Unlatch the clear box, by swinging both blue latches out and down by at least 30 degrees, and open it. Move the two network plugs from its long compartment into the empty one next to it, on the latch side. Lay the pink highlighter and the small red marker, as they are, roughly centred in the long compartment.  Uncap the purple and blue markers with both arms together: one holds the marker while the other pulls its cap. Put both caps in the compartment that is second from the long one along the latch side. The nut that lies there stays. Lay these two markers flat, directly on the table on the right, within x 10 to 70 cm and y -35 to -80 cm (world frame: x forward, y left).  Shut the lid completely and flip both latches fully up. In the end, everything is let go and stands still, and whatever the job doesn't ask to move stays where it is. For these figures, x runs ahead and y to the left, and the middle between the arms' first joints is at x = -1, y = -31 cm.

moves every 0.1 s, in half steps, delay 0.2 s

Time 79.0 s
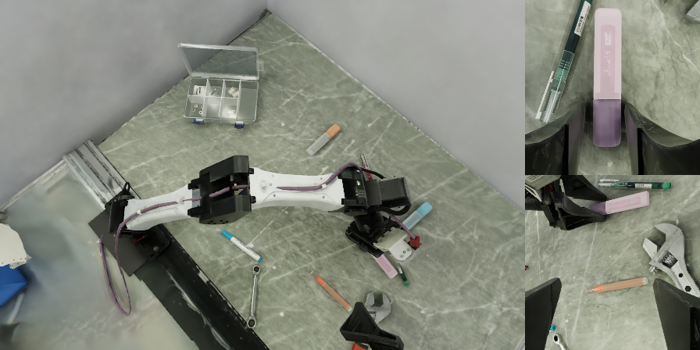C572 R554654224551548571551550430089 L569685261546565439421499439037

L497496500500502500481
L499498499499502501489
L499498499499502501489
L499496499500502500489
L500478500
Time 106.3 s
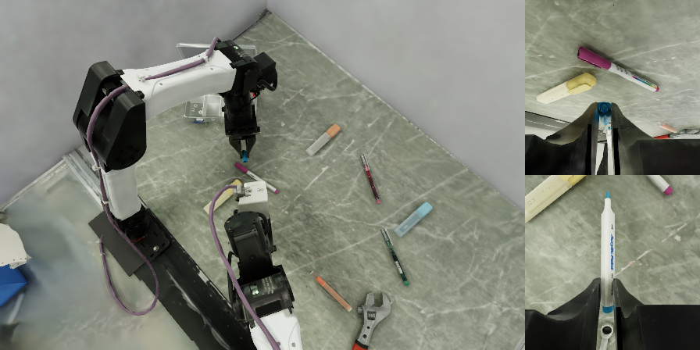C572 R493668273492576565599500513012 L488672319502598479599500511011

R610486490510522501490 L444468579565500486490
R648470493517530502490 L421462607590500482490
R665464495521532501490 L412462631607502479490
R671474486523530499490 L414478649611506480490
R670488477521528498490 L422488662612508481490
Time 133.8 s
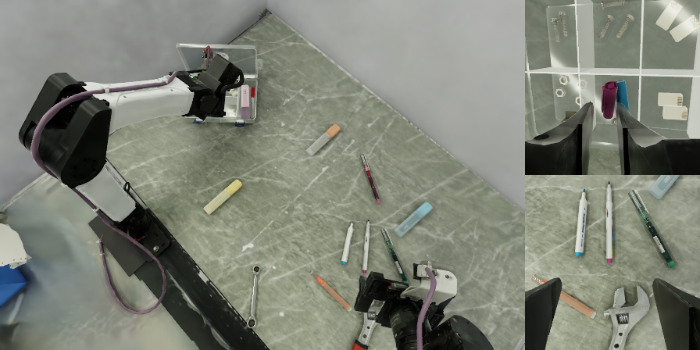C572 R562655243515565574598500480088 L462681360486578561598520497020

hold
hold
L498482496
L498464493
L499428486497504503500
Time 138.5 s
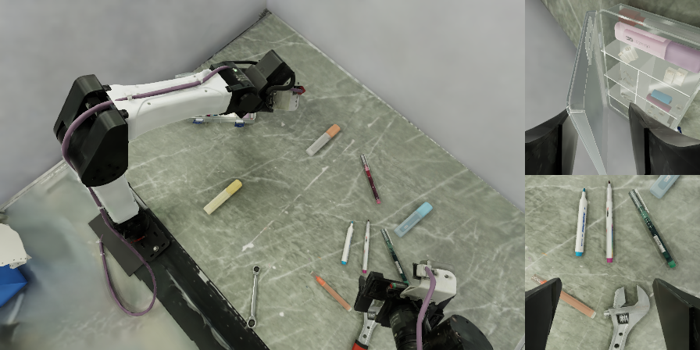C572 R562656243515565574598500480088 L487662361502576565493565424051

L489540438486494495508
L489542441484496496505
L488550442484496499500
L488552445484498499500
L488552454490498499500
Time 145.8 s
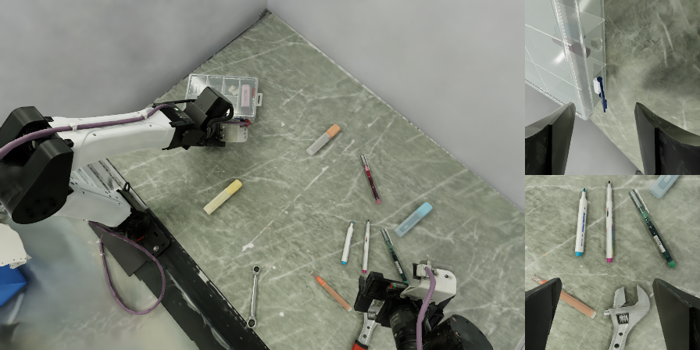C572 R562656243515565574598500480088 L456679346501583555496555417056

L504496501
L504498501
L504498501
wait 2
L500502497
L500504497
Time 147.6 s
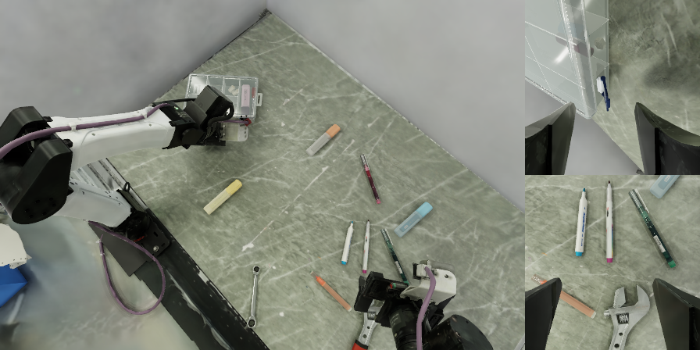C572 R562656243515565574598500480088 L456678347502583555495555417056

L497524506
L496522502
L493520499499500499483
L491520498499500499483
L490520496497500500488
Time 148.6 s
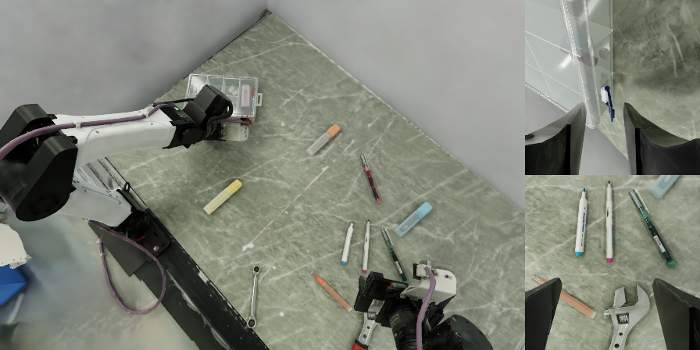C572 R562656243515565574598500480088 L457679349505582557494557418034

L493508496494498503484
L493510493492500503490
L493512490492500503483
L492514488490500505488
L494514486489500503490
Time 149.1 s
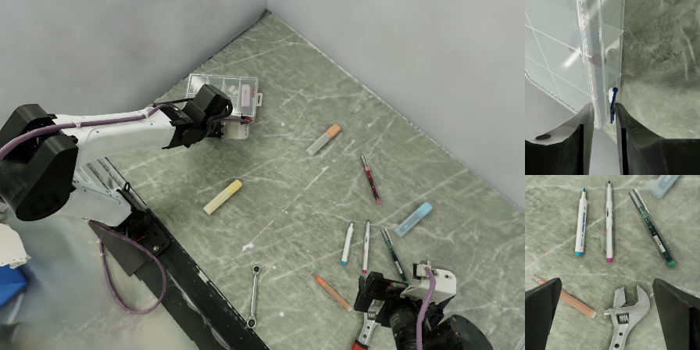C572 R562656243515565574598500480088 L457678351505580559494559420018

L492516482487500505495
L492516482486500503495
L492518482487500502495
L492518482487500502504
L492516482487500505500
L492516482487500505500
L492518482486500503500
L492516482487500502500
L492516482487500502500
L492506482487500502514
L492494482486500503506
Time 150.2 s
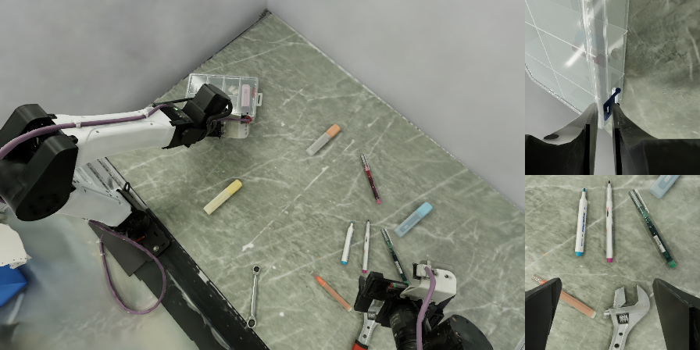C572 R562656243515565574598500480088 L457678351505580560494560420013

L494476483489500503520
L494456489492498503511
L519430479487498502531
L549396482487498499522
L598374476483498495535
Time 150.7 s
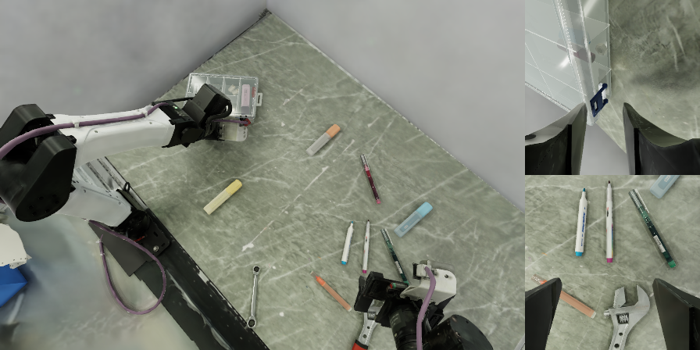C572 R562656243515565574598500480088 L455678348502585553491553416040

L626376458474498498521
L611410445468496503525
L580436437465494509512
L532458445472492510510
L510464457482492508500
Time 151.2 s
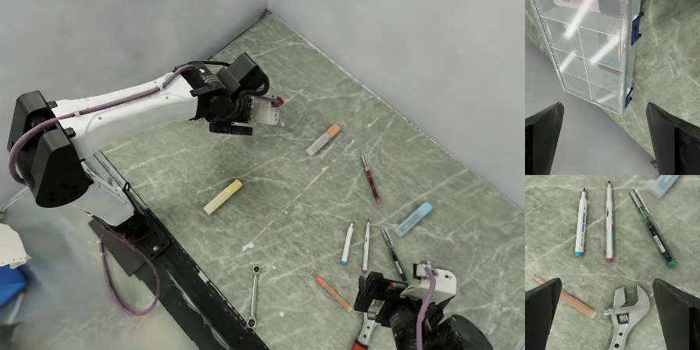C572 R562656243515565574598500480088 L479659345507590544491544411085

L497472470490494505500
L499474480496496502500
L507474487
L511472491
L514472494
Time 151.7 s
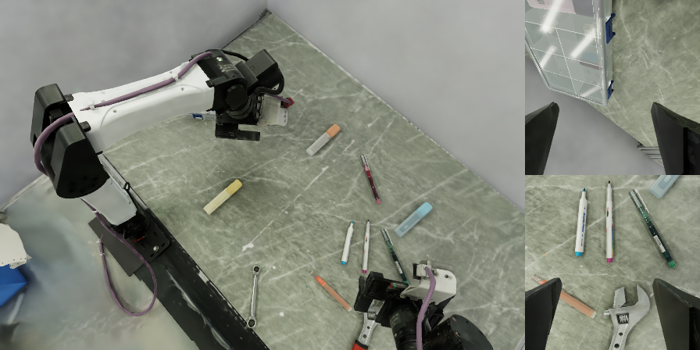C572 R562656243515565574598500480088 L478658341501593536492536407087

L515472495
L513474498
L504484498
L497494497
L496498499
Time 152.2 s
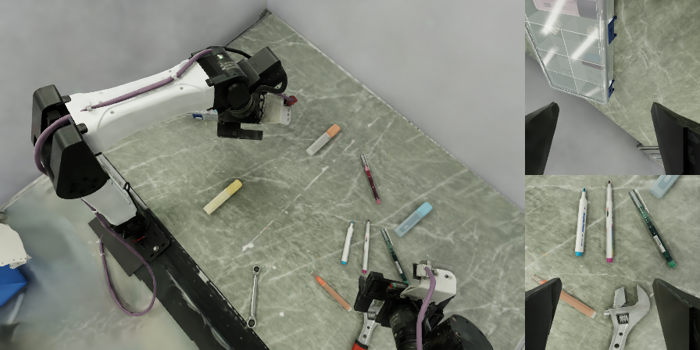C572 R562656243515565574598500480088 L481655341503593537493537407087

hold
hold
hold
hold
hold
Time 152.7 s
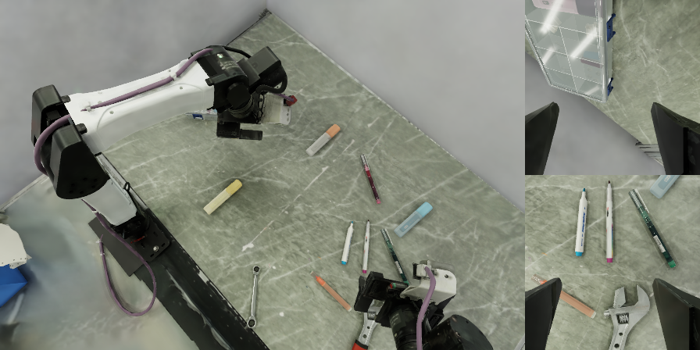C572 R562656243515565574598500480088 L480655340502593536493536407087

hold
hold
hold
hold
hold
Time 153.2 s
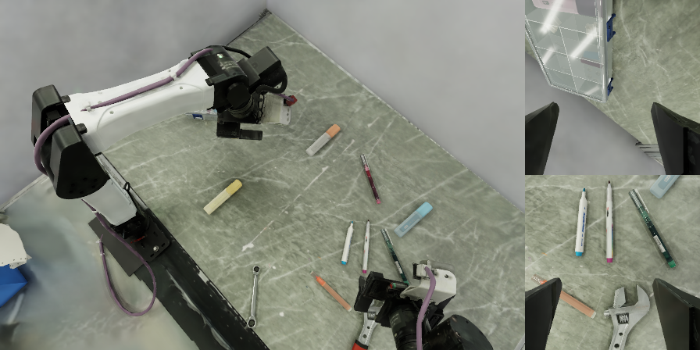C572 R562656243515565574598500480088 L480655340502593536493536407087

hold
hold
hold
hold
hold
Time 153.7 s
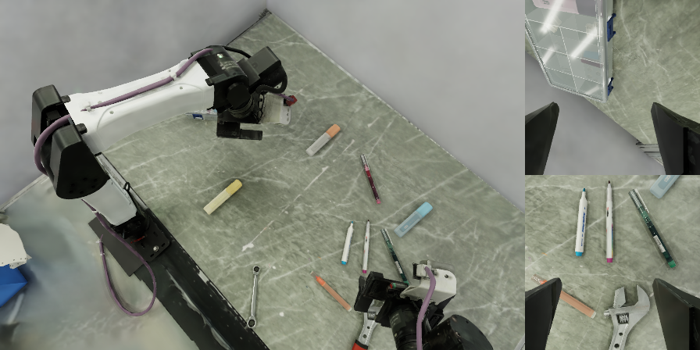C572 R562656243515565574598500480088 L480655340502593536493536407087

done
